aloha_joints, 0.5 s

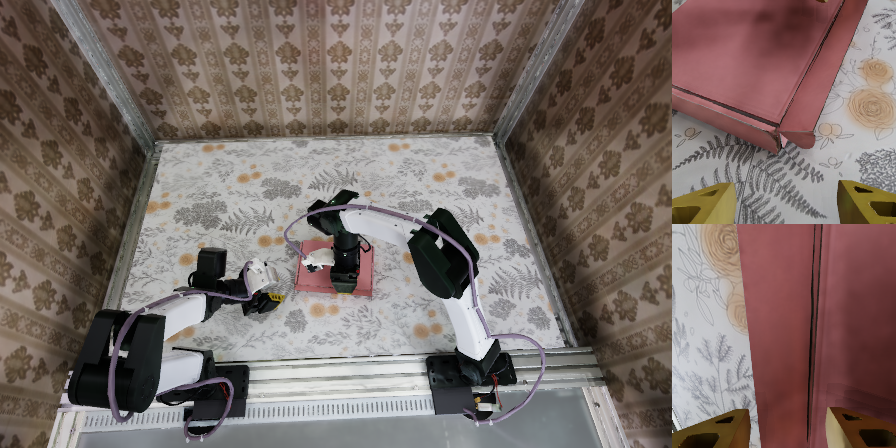R joints 46 123 94 -76 -16 -39, 208 -26 55, -37 0 -93, 92 -13 -37, 31. L joints -9 73 15 3 49 47, 206 143 51, 24 -81 -54, -96 -29 1, 40. Camera -146 25 935, 52 -3 -86, -5 -100 1
[-0.158, 1.276, 0.263, 0.052, 0.860, 0.823, 0.43, 0.806, 2.143, 1.640, -1.331, -0.271, -0.679, 0.34]

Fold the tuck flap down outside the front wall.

[-0.158, 1.276, 0.263, 0.052, 0.860, 0.823, 0.44, 0.795, 2.139, 1.590, -1.236, -0.266, -0.681, 0.34]
